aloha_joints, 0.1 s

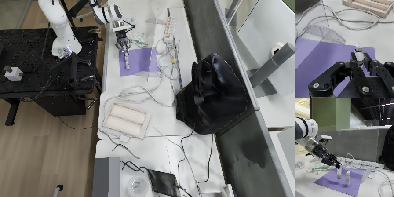R joints 32 21 -22 -146 -82 130 -17, 422 -110 109, 21 -82 -54, -97 -24 -1, 22. Camera 522 -1002 1092, 3 46 -89, 100 -6 1
[0.555, 0.360, -0.382, -2.555, -1.425, 2.272, -0.303, 0.25]

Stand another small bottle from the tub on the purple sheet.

[0.554, 0.354, -0.383, -2.564, -1.425, 2.273, -0.311, 0.00]
